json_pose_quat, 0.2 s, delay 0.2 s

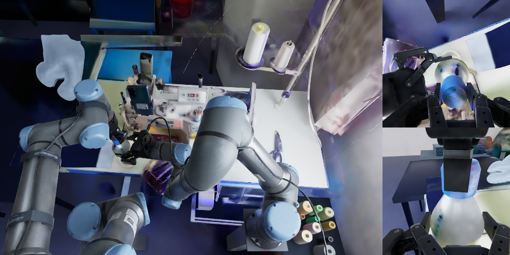R 311 278 162, 24 92 -30, 97 -26 0, 77. L 309 276 236, 0 1 -100, 41 91 1, 41. Camera -125 -21 1065, 51 0 -86, 0 -100 1
{"right": {"position": [0.311, 0.278, 0.162], "rotation": [0.360, -0.638, -0.492, -0.469], "gripper": 0.077}, "left": {"position": [0.309, 0.276, 0.236], "rotation": [0.001, 0.208, 0.978, 0.004], "gripper": 0.041}}

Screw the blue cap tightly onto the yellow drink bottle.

{"right": {"position": [0.312, 0.277, 0.162], "rotation": [0.360, -0.639, -0.492, -0.469], "gripper": 0.037}, "left": {"position": [0.309, 0.275, 0.237], "rotation": [0.004, 0.340, 0.940, 0.001], "gripper": 0.001}}
